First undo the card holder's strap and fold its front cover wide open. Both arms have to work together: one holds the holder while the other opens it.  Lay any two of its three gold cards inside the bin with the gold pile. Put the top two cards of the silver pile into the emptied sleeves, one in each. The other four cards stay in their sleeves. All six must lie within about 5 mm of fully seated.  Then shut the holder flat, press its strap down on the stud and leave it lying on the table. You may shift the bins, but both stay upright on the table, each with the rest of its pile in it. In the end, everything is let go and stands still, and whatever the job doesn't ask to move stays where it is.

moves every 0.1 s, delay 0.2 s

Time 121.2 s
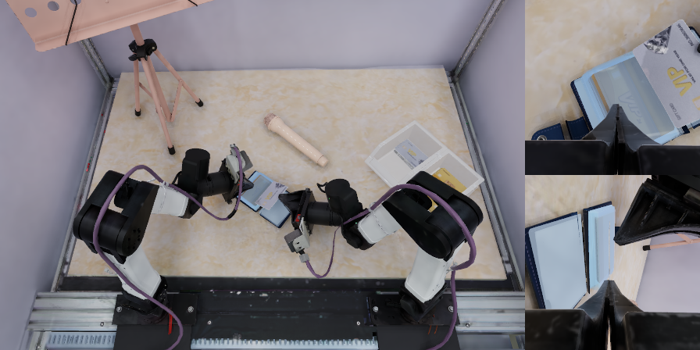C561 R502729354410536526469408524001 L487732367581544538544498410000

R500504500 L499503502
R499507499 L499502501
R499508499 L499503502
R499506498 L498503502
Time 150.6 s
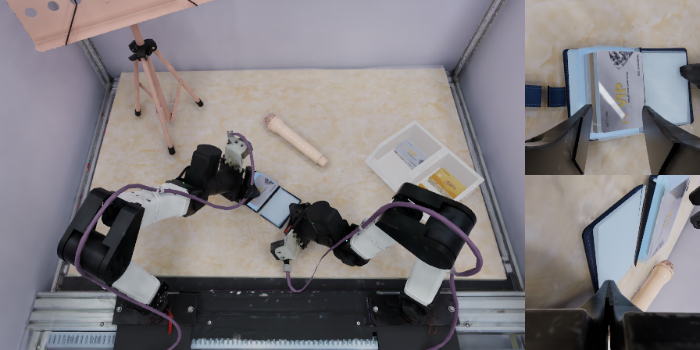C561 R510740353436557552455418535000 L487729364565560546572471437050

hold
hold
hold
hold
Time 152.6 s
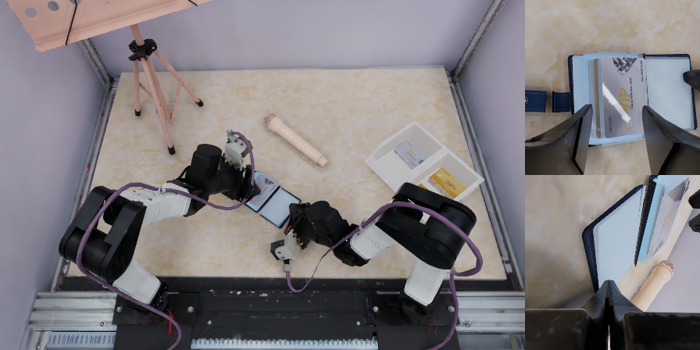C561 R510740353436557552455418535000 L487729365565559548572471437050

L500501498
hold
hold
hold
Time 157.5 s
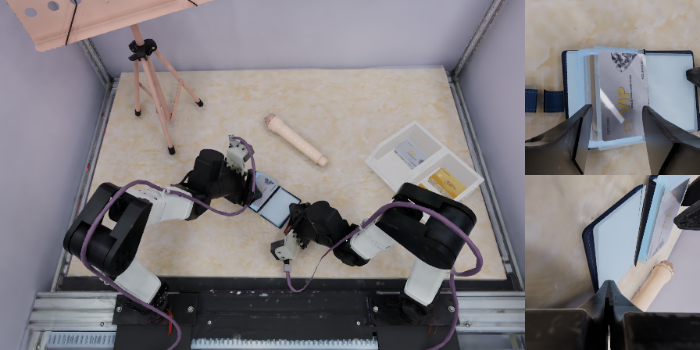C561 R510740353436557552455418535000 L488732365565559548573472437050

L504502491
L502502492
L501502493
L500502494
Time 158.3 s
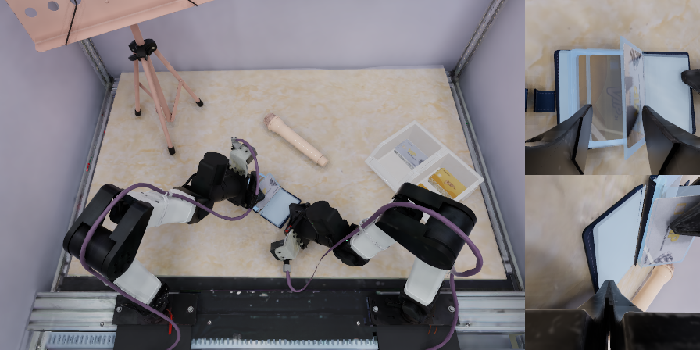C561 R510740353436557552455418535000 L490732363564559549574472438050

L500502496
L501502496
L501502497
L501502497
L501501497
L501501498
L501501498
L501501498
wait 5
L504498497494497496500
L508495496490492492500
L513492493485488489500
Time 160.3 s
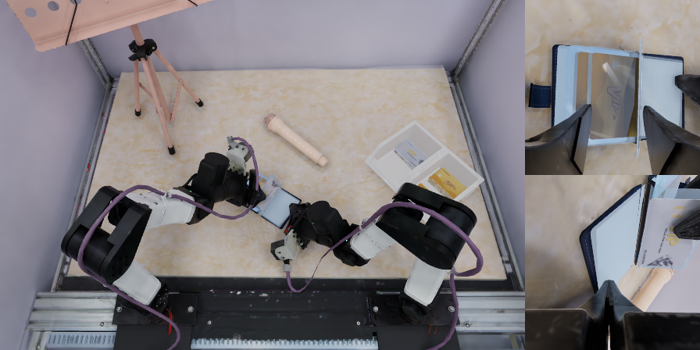C561 R510740353436557552455418535000 L490732362561561551579462451052

L540480476504508498500
L545483475507511498500
L548486473508514498507
L550493472507516496500
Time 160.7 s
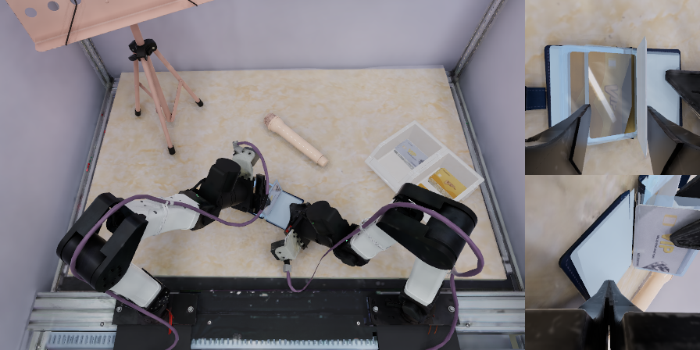C561 R510740353437557552455418535000 L493731357554565553583469453054

L554500469505518494500
L542491466501518491500
L531482461498518488500
L521479465498522486490
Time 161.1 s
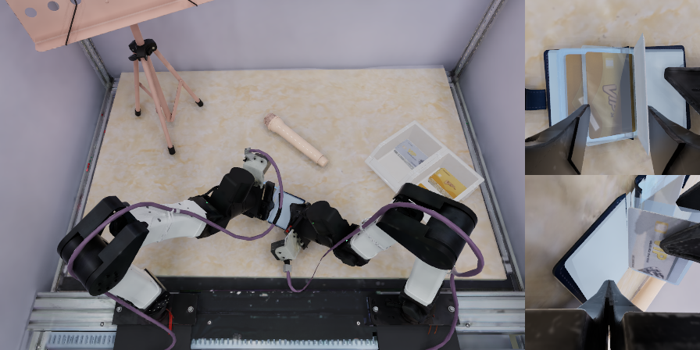C561 R510740353437557552455418535000 L495731356547565560585484450056

L512478471501525487490
L504482491507527489474
L497488505511528492479
L501491507510523493485
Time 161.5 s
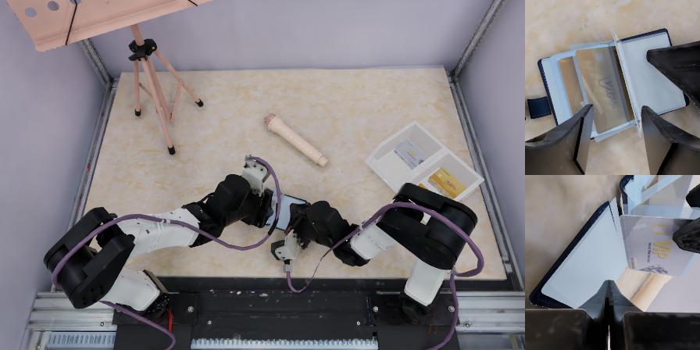C561 R510740353436557552455418535000 L494728349558561554577481439043

L503491509513523494482
L501490514515520495484
L499490517516519494487
L504488514514516494500
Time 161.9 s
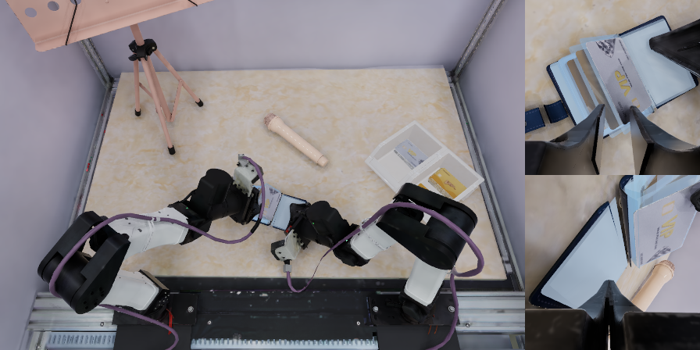C561 R510740353436557552455418535000 L489729351566558547567484427017

L504485516515514494485
L503482518516512494485
L502482521516510494492
L497480530518505495500
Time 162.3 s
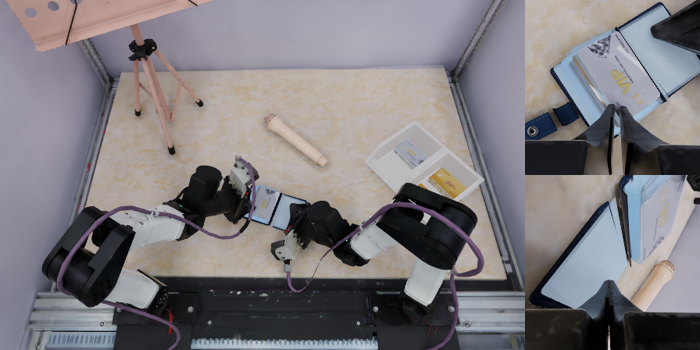C561 R510740353436557552455418535000 L490731349574557536553483417000

L494478536520502495500
L494477538521502496500
L493477538522501496500
L495478537521500496500
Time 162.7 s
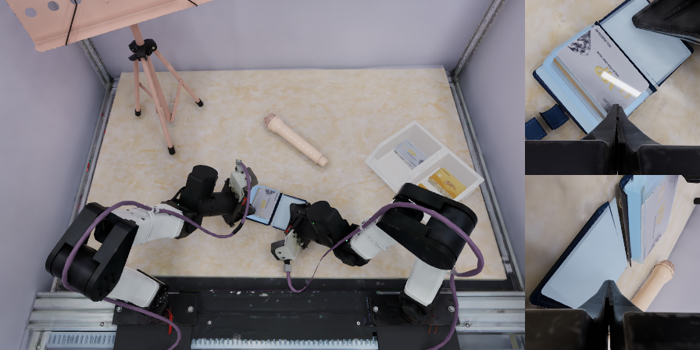C561 R510740353436557552455418535000 L488732348578555531546484413000

L497477536520499496500
L499477534518497497500
L499477533517496497500
L498477534517495497500
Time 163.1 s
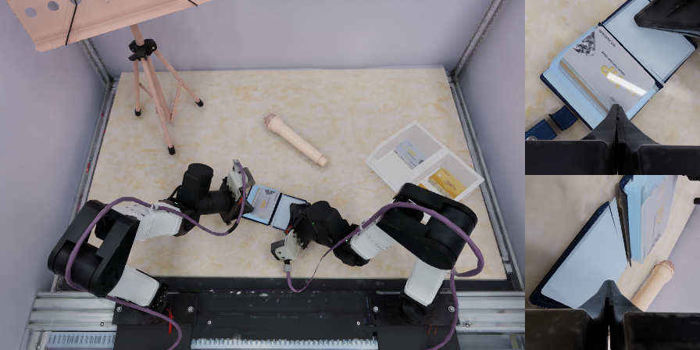C561 R510740353436557552455418535000 L487732349580553529542486410000

L498477534517495497500
L499478532516495497500
L501480528514496497500
L502482523511497497500
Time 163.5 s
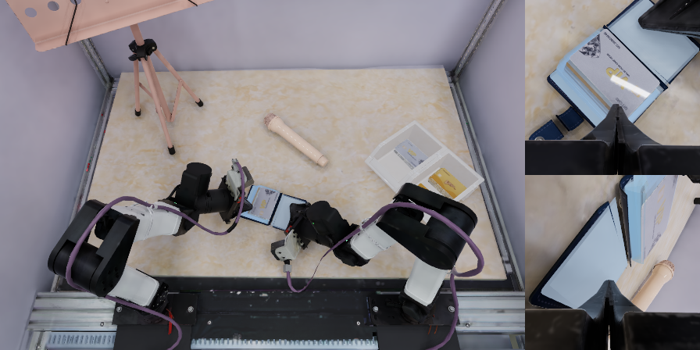C561 R510740353436557552455418535000 L487731352580551533543490410000

L502485518509498498500
L502490512506498498500
L501495505503499499500
hold
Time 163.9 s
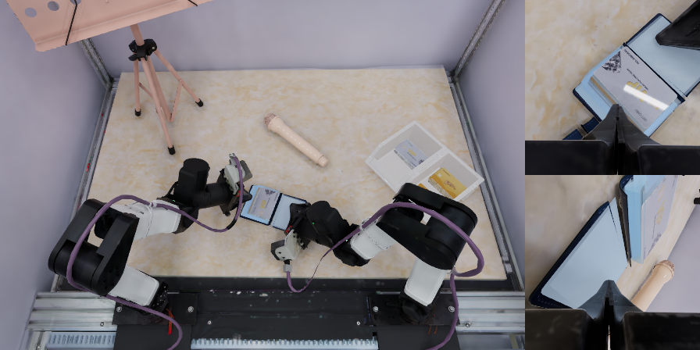C561 R510740353436557552455418535000 L487726357580546539545497411000

L500501498
L500502497
L500502497
L500502497
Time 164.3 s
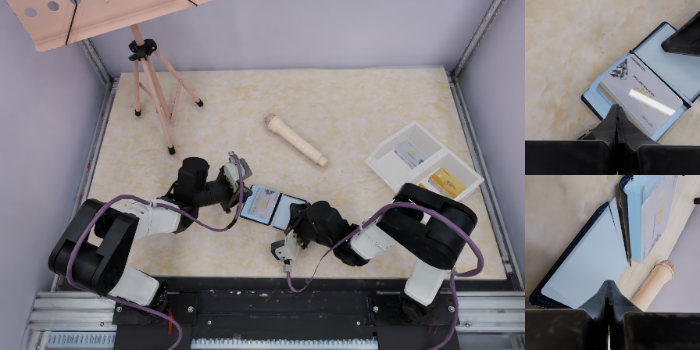C561 R510740353436557552455418535000 L487726358580545540546499411000

L500502497
L500502498
L500502498
L500502498
L500502498
R505499498 L498503484498496502500
R510498497 L496504469497492503500
R509498496 L496503470498493502500
R512498495 L496503467498491502500
R514498496 L495506474498489503500
R514497497 L494510473497490504500
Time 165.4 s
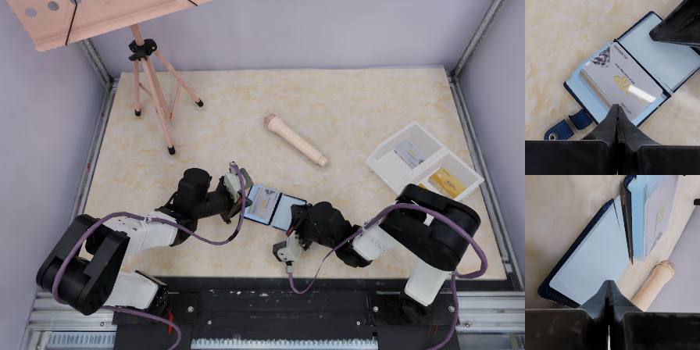C561 R511740352436557551454418535000 L487725351577546544550499413000

R515498497 L495514480497492503500
R514498499 L494517490498493502500
R512498500 L495519493498495501500
R510499502 L498517495500497500500
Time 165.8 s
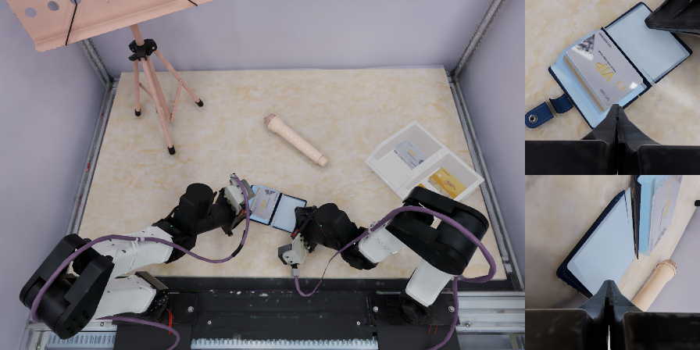C561 R514740350435558549454418535000 L486728344572550548555499417000

R508500503501503500500 L501510498
R508501503501503499500 L503507499503499498500
R508502503501503499500 L503506499503499498500
R508502503501503499500 L503505499503500498500
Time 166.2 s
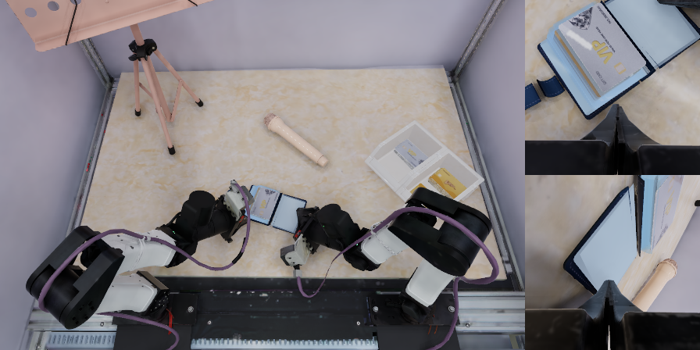C561 R515740350434558549454418535000 L485734342570553548557498418000

R508502503501503499500 L503503499503500498500
R508504503501503499500 L502500499502500498500
R508506503501503499500 L502498499502500498500
R507506503501503499500 L502498499
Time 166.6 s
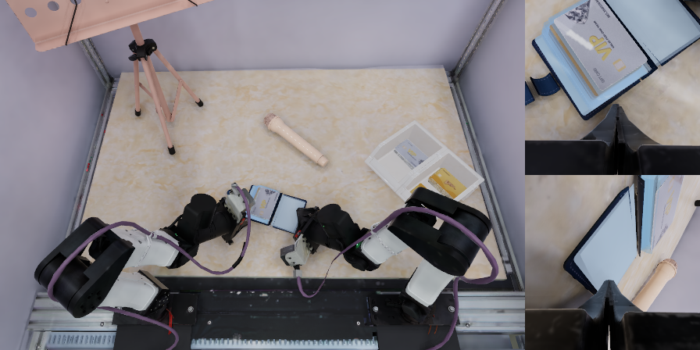C561 R515740350434557549454418534000 L485736342570552548558498418000

R507506503501503499500 L502498499
R507506503500503498500 L501499498
R507506503500503498500 L501500498
R507506503499503497500
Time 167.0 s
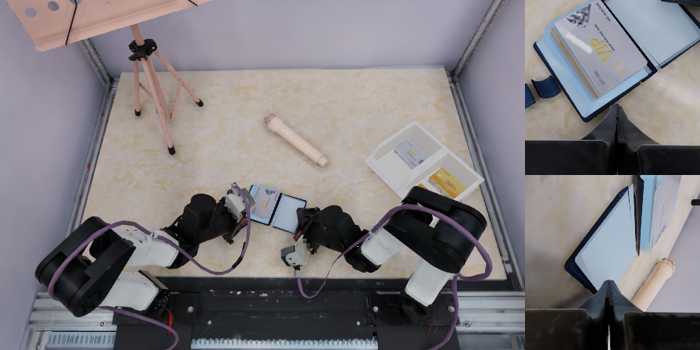C561 R515740350433555550456417533000 L486735342571551549558498418000

R507506503499503497500
R507506503499503497500
R507506503499503497500
R507506503499503497500
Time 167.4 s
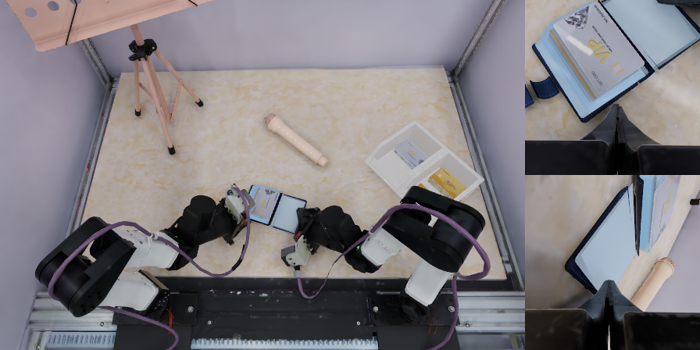C561 R515740350433555550456416533000 L486735342571550549558499418000

R508506503499503497500
R508506503499503497500
R507506503499503497500
R507506503499503497500
R507506503499503497500
R507506503499503497500
R507506503499503497500
R508506503499503497500
R507506503499503497500
R507506503499503497500
R507506503499503497500
R507506503499503497500 L501500504
R507506503499503497500 L503500509
R507506503499503497500 L502499514
R508506503499503497500 L503495520
R507506503499503497500 L503492523
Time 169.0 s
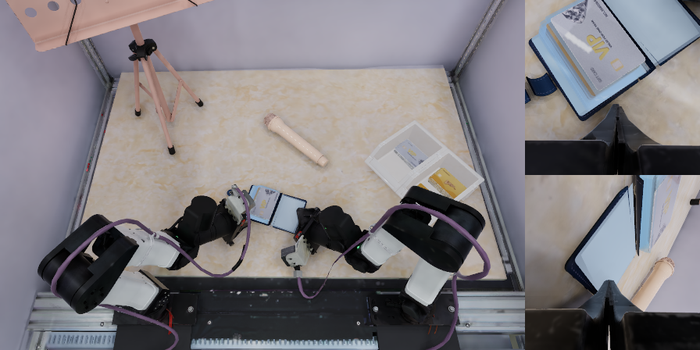C561 R515740350433555550456416533000 L486737342570552548558498418000

R507506503499503497500 L502492524503501498500
R507506503499503497500 L503492524503502499500
R507506502499503497500 L503492527504501500500
R506506501498502497500 L503492527505501500500
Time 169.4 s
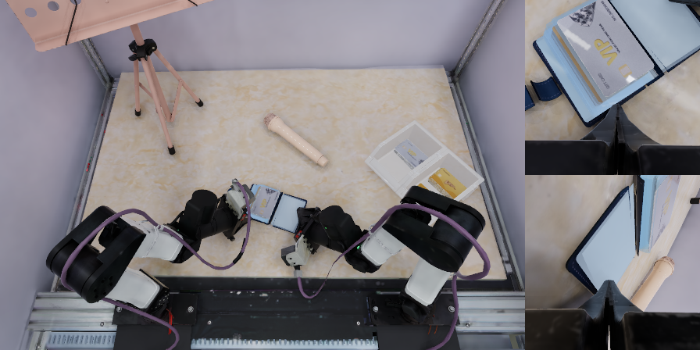C561 R515740350434555551456416533000 L486737346572552547557495418000

R506506501498502497500 L500500500500500500500
R505506501498502497500
R504506500498502498500 L499500494
R504506500498502498500 L498500497
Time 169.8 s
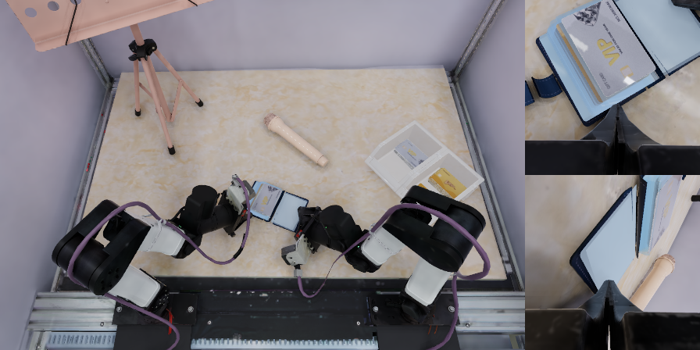C561 R515740351434555551456417533000 L486737347572551547557495418000

R504506500498502498500 L498500498
R504506500498502498500 L498500498
R504506500498502498500 L498500498
R504506500498502498500 L498500499
R504506500498502498500
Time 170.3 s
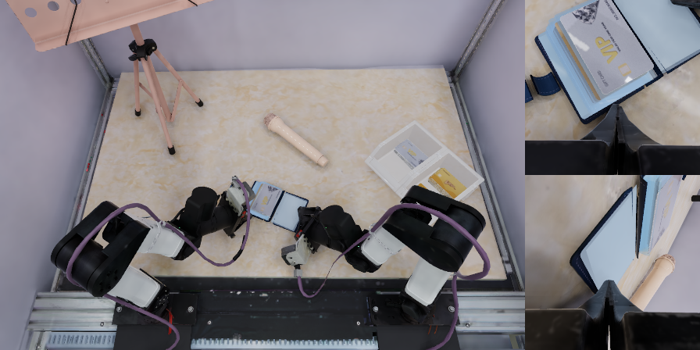C561 R515740351434555551456417533000 L486737347572551547558495418000

R504506500498502498500
R504506500498502498500
R504506500498502498500
R504506500498502498500
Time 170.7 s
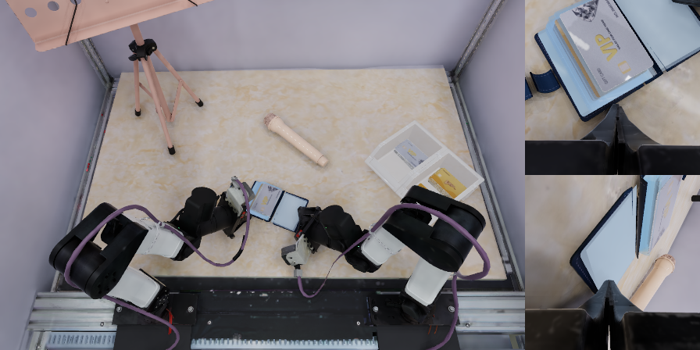C561 R515740351434555551456417533000 L486737346571552547558495419000

R504506500498502498500
R504506500498502498500 L499497499504498497500
R504506500498502498500 L499495498507495494500
R504506500498502498500 L498492498510493491500
R504506500498502498500 L500489499512492490500
R504506500498502498500 L502489505510493491500
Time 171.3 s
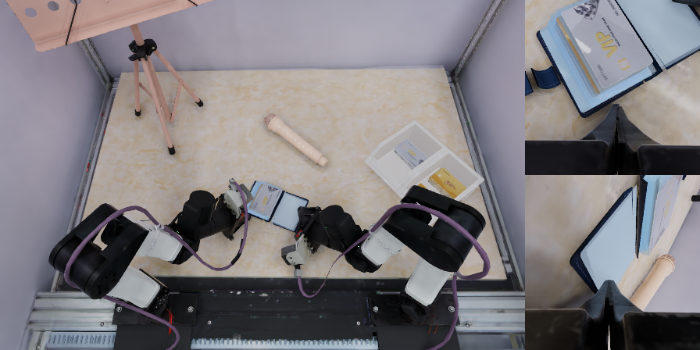C561 R515740351434555551456417533000 L485737345571548551560496420000

R504506500498502498500 L505488510509494492500
R504506500498502498500 L505488514507496494500
R504506500498502498500 L506488516506498495500
R504506500498502498500 L506488516505499496500
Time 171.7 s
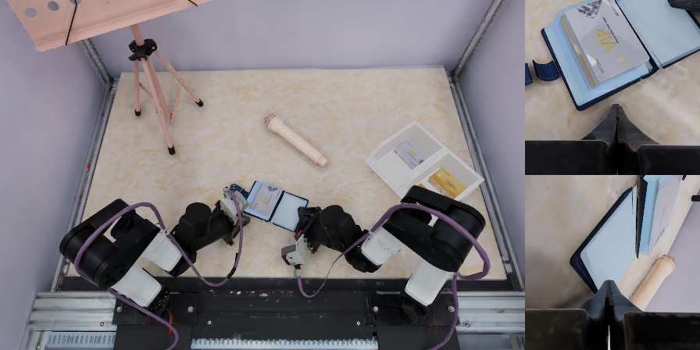C561 R515740351434555551456417533000 L485737344571541557564497423000

R504506500498502498500 L506488519505499497500
R504506500498502498500 L506488521505499497500
R504506500498502498500 L505489522504499497500
R504506500498502498500 L504491517503500498500
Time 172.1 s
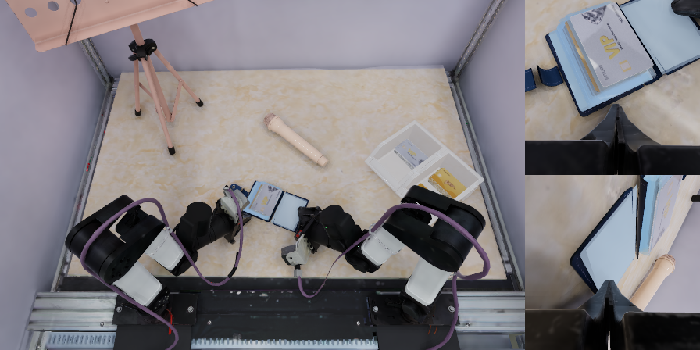C561 R515740351434555551456417533000 L485736347571540558564497423000

R504506500498502498500 L505492515503501498500
R504506500498502498500 L506491516504502498500
R504506500498502498500 L506490516504501497500
R504506500498501498500 L507490519505501498500
